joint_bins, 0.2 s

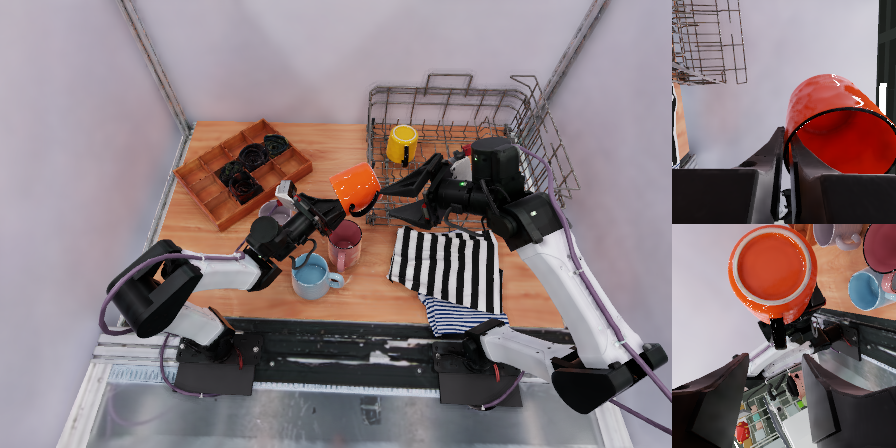R joints 27 61 75 -44 -29 76, 206 -75 355, 45 78 -44, -26 -36 -90, 48. L joints -42 80 23 71 5 -97, 261 7 267, 67 -71 23, -7 24 97, 5. Camera -199 11 928, 52 3 -85, 4 -100 -1

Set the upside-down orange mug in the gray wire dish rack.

132 133 121 142 128 128 142 128 128 128 128 128 128 0
